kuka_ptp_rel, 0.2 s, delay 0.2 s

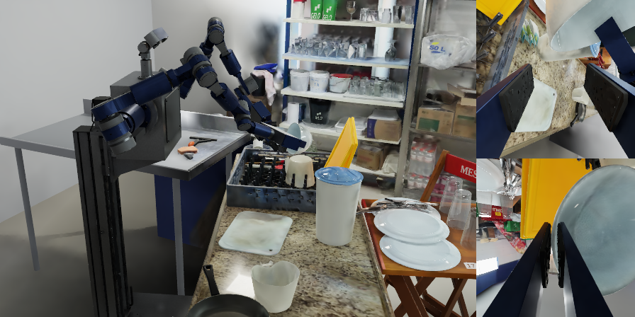R joints 23 111 -48 -72 18 25 -42, 571 76 309, 67 62 -40, -65 76 8, 6. L joints -60 103 108 -128 70 65 71, 473 154 281, 58 -63 -52, 12 -57 81, 50. Camera 521 -1774 918, -10 93 -34, 99 11 0

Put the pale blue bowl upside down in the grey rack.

R: GRIP(0.0)
L: PTP_REL {A1 0.03, A2 0.76, A3 0.18, A4 -0.75, A5 -1.42, A6 0.83, A7 -0.96}
L: GRIP(50.1)
